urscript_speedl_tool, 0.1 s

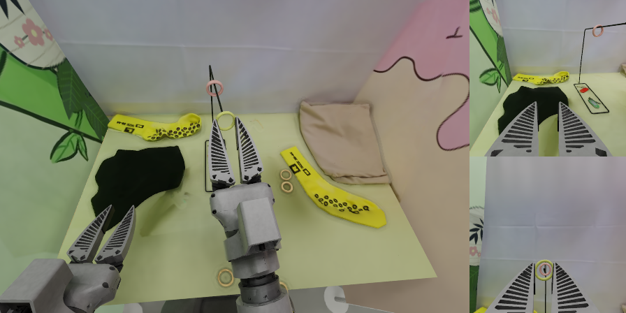R 4 277 237, -21 -19 96, 98 0 21, 32. L -217 435 119, 0 41 91, 100 0 0, 37. Base. Head 0 54. Camera 586, 5 85 53, 100 -6 0

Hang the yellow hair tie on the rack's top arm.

speedl(in_tool([-0.042, -0.007, 0.083, 0.00, 0.00, 0.00]), a=5) # right
rq_move(211) # right
speedl(in_tool([0.000, 0.000, 0.000, 0.00, 0.00, 0.00]), a=5) # left
rq_move(175) # left
set_base([0.000, 0.000, 0.00])
set_head([0.00, 0.00])
